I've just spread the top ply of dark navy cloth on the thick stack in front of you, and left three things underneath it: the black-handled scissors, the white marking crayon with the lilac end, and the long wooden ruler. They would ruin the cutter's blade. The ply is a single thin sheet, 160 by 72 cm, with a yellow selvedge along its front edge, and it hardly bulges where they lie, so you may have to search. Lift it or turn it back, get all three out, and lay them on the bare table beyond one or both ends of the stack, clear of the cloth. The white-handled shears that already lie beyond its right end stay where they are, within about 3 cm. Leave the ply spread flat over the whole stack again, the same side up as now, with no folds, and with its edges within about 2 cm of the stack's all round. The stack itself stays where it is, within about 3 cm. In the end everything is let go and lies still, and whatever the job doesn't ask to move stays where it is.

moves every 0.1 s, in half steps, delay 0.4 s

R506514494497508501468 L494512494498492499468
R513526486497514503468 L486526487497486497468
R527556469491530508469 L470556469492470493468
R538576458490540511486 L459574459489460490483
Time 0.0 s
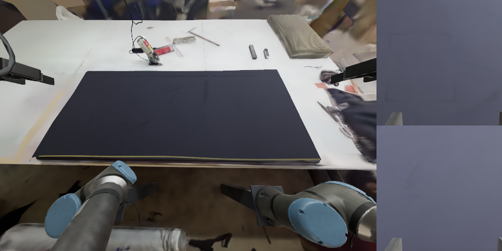C565 R611559312501588548600498501088 L382562314501589546600500497087

R549604443485554514500 L447600444486446487500
R556616434484560516500 L440612440484438486500
R559624431482566515500 L436622434482434485500
R560624429483566518500 L436622434482434485500
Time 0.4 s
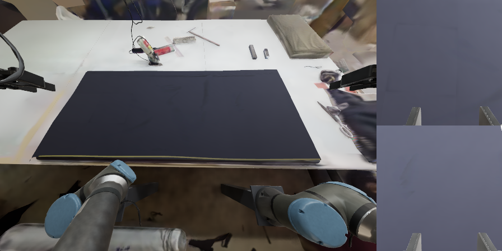C565 R614566309503590544599501490055 L379568311499590543600497509056

R559624431483566518500 L435622431482434483500
R559624431483566518500 L435622431482432483500
R558624433482566517500 L436622432482432483500
R557626431482568517500 L436622432482434485500
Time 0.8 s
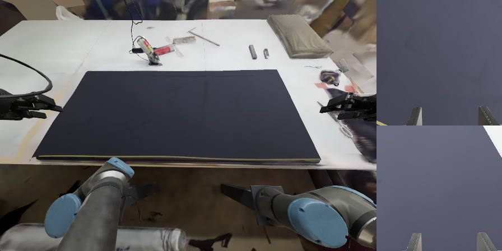C565 R624587297509594532588507453055 L368588300492595531588492547055

R557626431482566517500 L438622433482434485500
R557626431482566517500 L436622432482434483500
R552610440484558516500 L445608439486440485500
R546596446487552513500 L452594448487448487500
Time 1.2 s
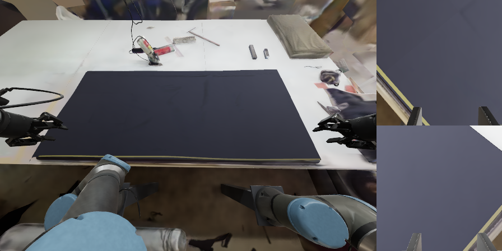C565 R635609284509598517560508420055 L356610287492598517559491580055

R530568462491536508500 L468566464490464492500
R522550474494526506500 L477550473492476493500
R510522489497512503500 L489522488497490497500
R504510495 L496510494
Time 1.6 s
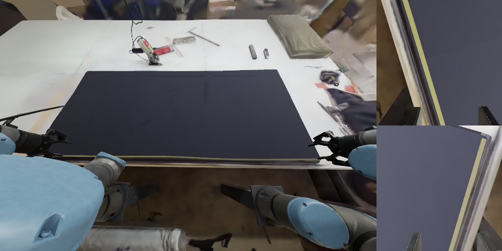C565 R645631272503600504524503403055 L345631276497600505523496597055

hold
hold
hold
hold
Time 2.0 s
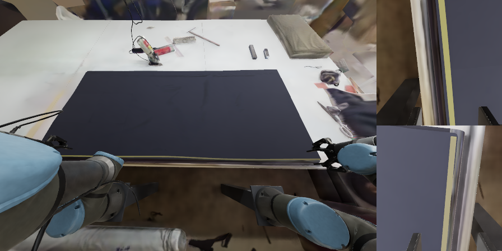C565 R648639268500600500509500400055 L341639271500600500509500600055

R511512499500506500500 L498512499500494500500
R521522501500510500500 L496524501500490500500
R527544503500516500500 L496544501500486500500
R525558502500514500500 L496554501500488500500
R516556501500510500500 L498552499500492500500
R509544499 L500540500
